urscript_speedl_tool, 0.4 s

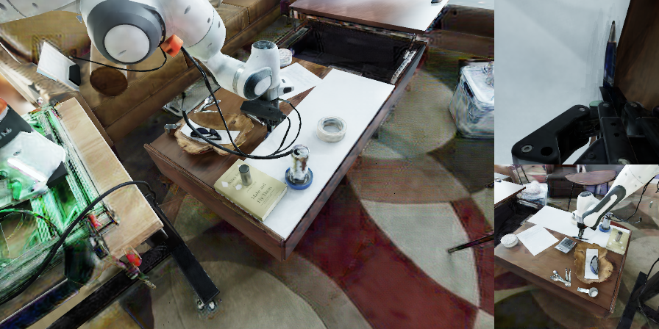R 8 718 732, 1 100 0, -88 1 48, 8. Camera 746, -9 79 61, 99 12 0

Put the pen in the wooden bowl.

speedl(in_tool([-0.003, -0.001, -0.083, 0.00, 0.00, 0.00]), a=5)
rq_move(255)
